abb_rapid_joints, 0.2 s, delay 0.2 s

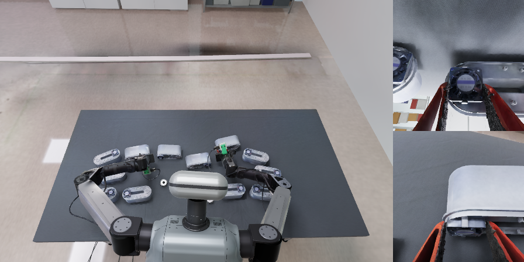R joints 9 148 -81 -92 -59 77, 584 -145 57, 83 17 -53, 27 -95 13, 38. L joints -15 130 -67 65 72 89, 508 325 61, 60 13 -79, -24 97 -2, 38. Camera -129 7 1303, 57 1 -82, 5 -100 2
T_ROB_R: MoveAbsJ [9.2,148.2,-80.8,-91.6,-58.8,77.4], vmax, fine, tool0;
T_ROB_R: g_MoveTo 38.3;
T_ROB_L: MoveAbsJ [-14.7,129.6,-67.1,64.6,72.2,89.1], vmax, fine, tool0;
T_ROB_L: g_MoveTo 38.5;

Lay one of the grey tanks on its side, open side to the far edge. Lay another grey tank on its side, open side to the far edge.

T_ROB_R: MoveAbsJ [8.6,148.7,-81.7,-93.4,-57.9,82.0], vmax, fine, tool0;
T_ROB_R: g_MoveTo 0.0;
T_ROB_L: MoveAbsJ [-14.1,130.1,-67.6,65.6,71.8,90.0], vmax, fine, tool0;
T_ROB_L: g_MoveTo 0.0;
